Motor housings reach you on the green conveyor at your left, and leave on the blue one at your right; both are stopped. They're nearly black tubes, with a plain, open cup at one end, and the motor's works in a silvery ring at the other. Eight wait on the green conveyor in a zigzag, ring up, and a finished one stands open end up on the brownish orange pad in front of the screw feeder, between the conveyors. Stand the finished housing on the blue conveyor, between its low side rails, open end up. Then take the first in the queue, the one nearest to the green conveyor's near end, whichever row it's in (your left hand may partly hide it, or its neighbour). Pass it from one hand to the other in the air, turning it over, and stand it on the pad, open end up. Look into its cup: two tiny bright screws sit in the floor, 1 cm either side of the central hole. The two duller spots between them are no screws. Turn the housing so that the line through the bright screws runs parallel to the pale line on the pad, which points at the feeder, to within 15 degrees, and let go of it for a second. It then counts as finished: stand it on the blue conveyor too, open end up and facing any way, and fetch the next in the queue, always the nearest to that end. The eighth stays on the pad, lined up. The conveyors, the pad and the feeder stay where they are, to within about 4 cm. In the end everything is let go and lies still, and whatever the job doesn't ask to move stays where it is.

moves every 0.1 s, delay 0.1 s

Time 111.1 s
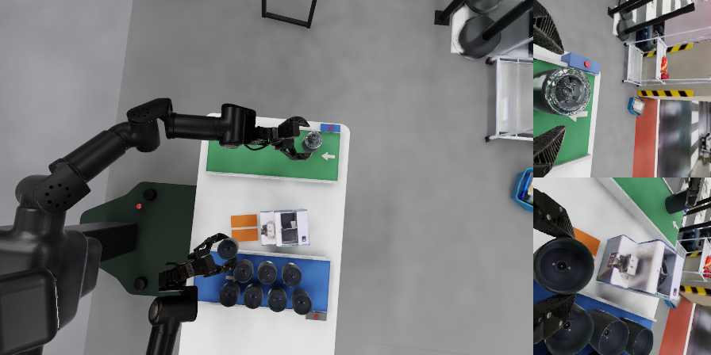C586 R467791210566571525536500407069e401734113 L545795307582557504504500400094e409734303

R480496472500498500490 L505505501
R479498472e475498470 L504504501
R479499471e473498471 L504504500
R479500472501499500490 L503503500
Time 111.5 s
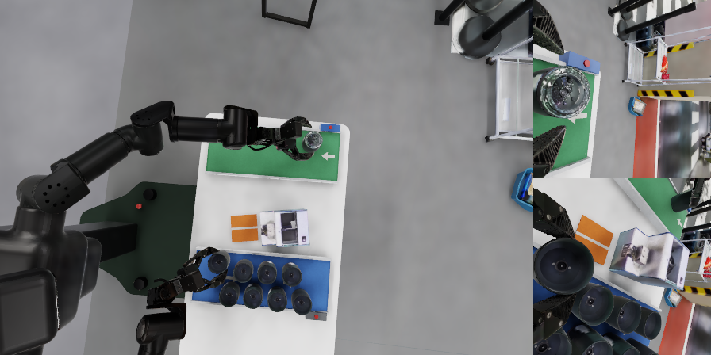C586 R458790199565571526537499407069e393733101 L547797307582557504505500400094e412734301

R480499472501498500490 L502502500
R481501471
R481502471500499500490
R481504470
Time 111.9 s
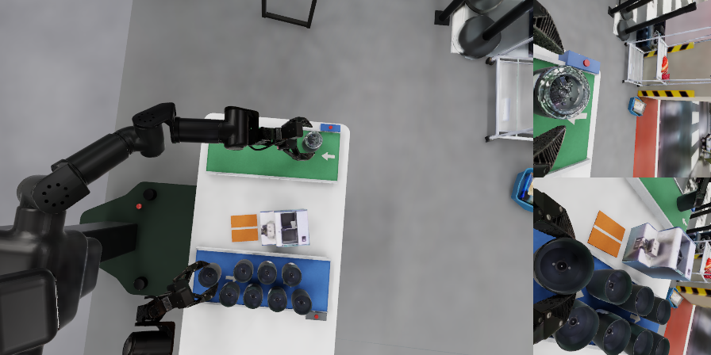C586 R450790188565571528539500408069e382729090 L547798307582557504505500400094e413734300

R482505470500499500490
R486510470
R490514471
R499516480
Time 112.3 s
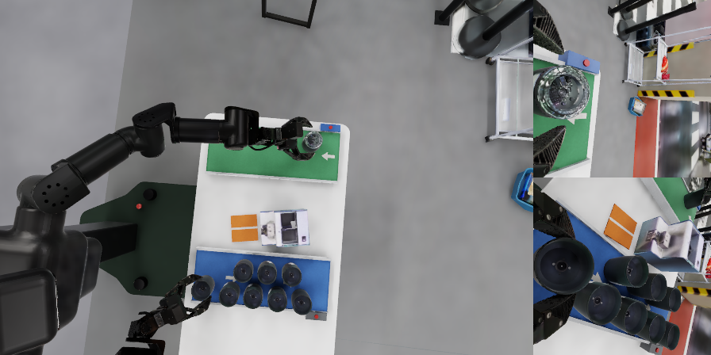C586 R444793176565571529541500409069e371723082 L547798307582557504505500400094e413734300

R505516489
R507511496 L501500500500500500460
R505507500 L501501500500500500460
R503503502501499500526 L501501500500500500460
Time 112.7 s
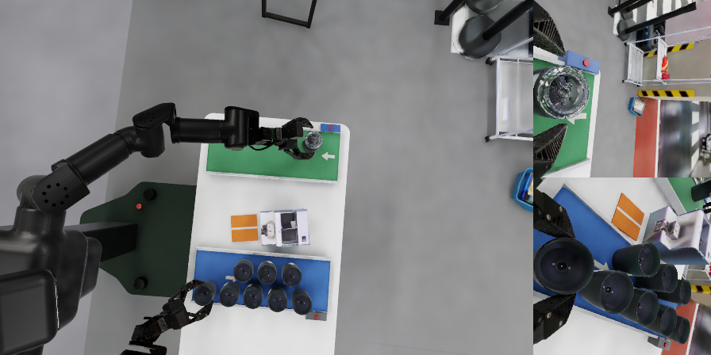C586 R445798172564571528540500408069e368722081 L547798307582557504505500400082e413734300

R502502501500499500526 L500501500500500501460
R501494500500500500524e497501500 L497495501500500501460
R501487500500500500513e497499498 L495490501500500500460
R503470503 L489475503500499499460
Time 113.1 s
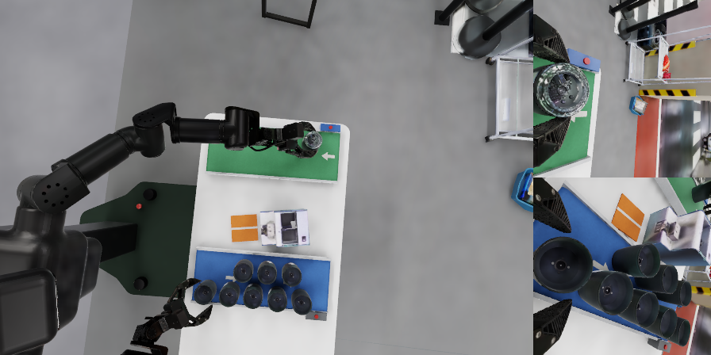C586 R445798172564571529541500409093e369722081 L547797306582557503504499400069e412733301

R505458505 L483465502
R516449515502500498500 L481459498494500499490
R522449522503500499500 L480462494487499499490
R524458527508500500500 L483471496485498499490
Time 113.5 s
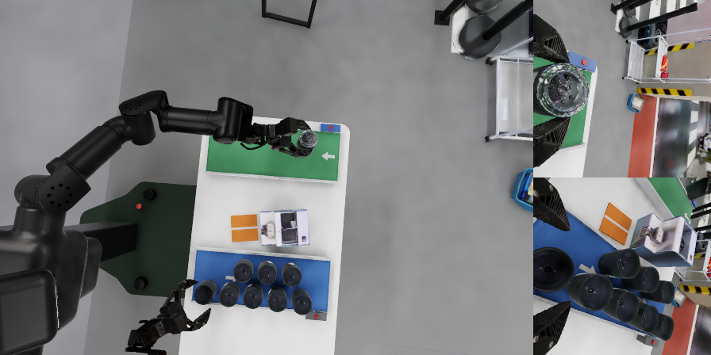C586 R447783175563572529540503408095e372719081 L540785304582558500505492400069e405731309

R525467526512500500500 L486478496485498499490
R516483514509501501500 L491489498490498499490
R516485515510501501500 L491488498490498499490e489506502
R517484521514501503500 L488485492485498499490
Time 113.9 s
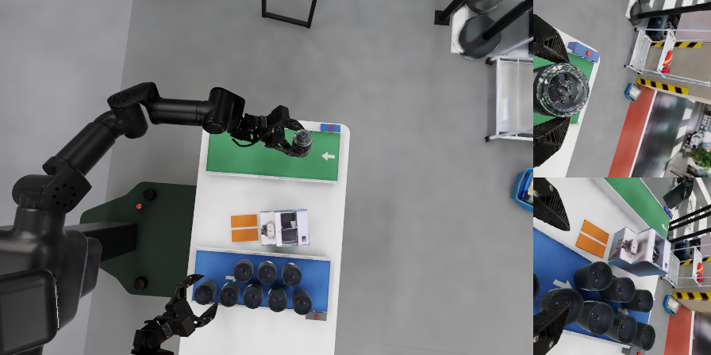C586 R455772184562568539540515409095e378719083 L535777302582556491508473404069e399731314

R521482524516501504500 L487482490482497499490
R522484525516502504500e508514510 L486485490482497499490
R523486525516502503500e508517513 L486486488482498499490
R521488527517501504500 L486487488482498499490
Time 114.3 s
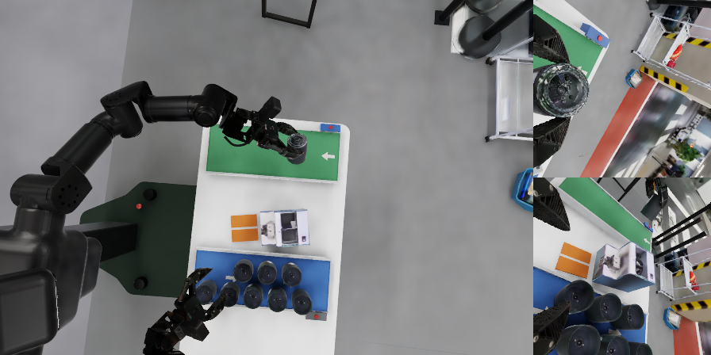C586 R463766193560561552537537415095e381722086 L530771296583552479510449414069e393734315

R522489526517502504500 L487487487482497499490
R523489526517502504500 L487488487483497500490
R521491526516501504500 L486489485482497499490
R522491526516501504500 L486489485482497499490
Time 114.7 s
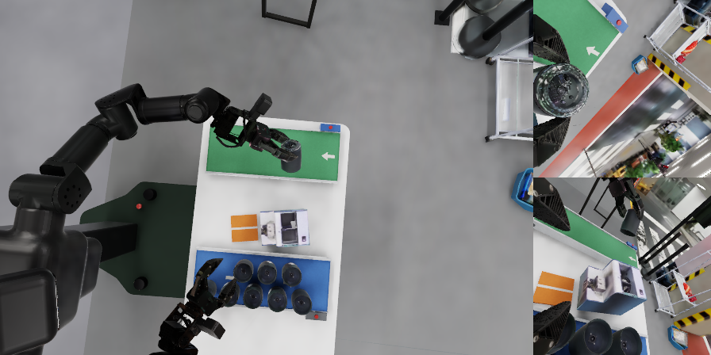C586 R471761204558550565533558426095e385728092 L524766290584545469513429431069e387739314

R522491527517502505500 L486492484482498499490
R522492526517502505500 L487489485482498499490
R522492527516501504500 L487490484482497499490
R523492526516502504500 L487491484482497499490
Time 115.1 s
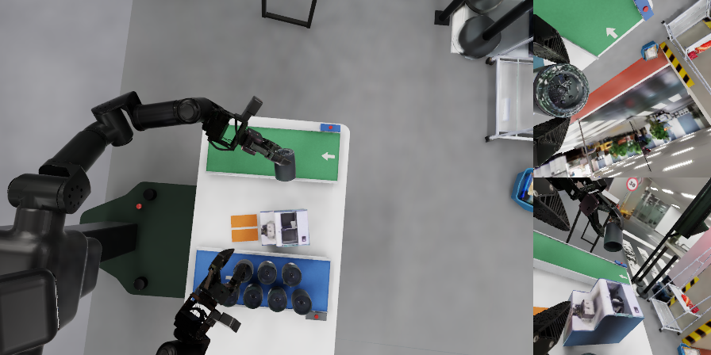C586 R480758215556536574528576441095e389734100 L519762283585535461514413452069e381745311

R522491527517502504500e508520529 L487493482482497499490
R521492526516501504500e507519530 L487493484482497499490
R519493524515501504500 L486493482482498499490
R518493522514501504500 L487494483482498500490
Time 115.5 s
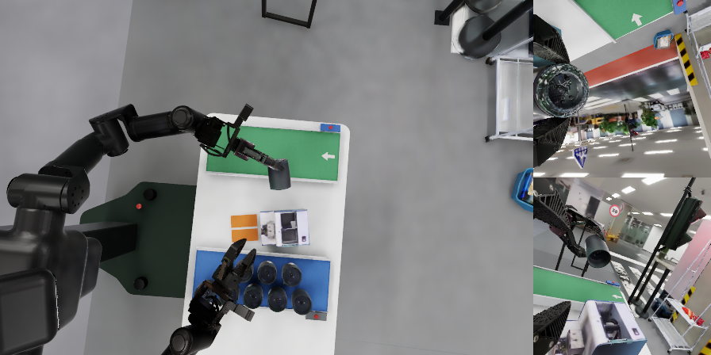C586 R489754225556521580523588460095e393741110 L513759275587524456515404477069e374753304

R517494521513501504500 L488494483482497500490
R517494519511501503500 L488495483483497499490
R515494517509501503500 L489495484486498499490
R513494515508501502500 L490496486487498499490
